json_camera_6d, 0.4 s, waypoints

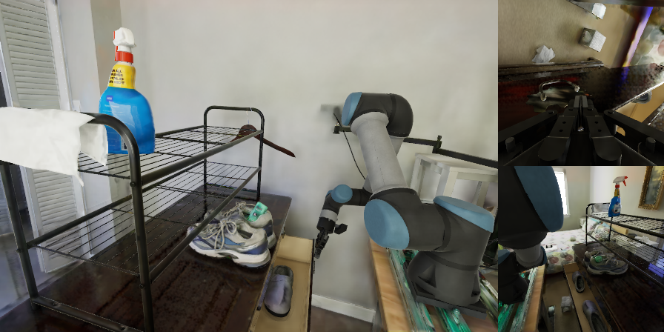R 298 379 1046, -40 81 -42, 3 -45 -89, 1. Camera 447, 5 -96 -26
{"arm": {"position": [0.298, 0.379, 1.046], "rotation": [0.914, 0.373, -0.160, 0.025, -0.447, -0.894], "gripper": 0.001}}

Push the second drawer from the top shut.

{"arm": {"position": [0.264, 0.377, 1.055], "rotation": [0.877, 0.405, -0.259, -0.015, -0.516, -0.857], "gripper": 0.000}}
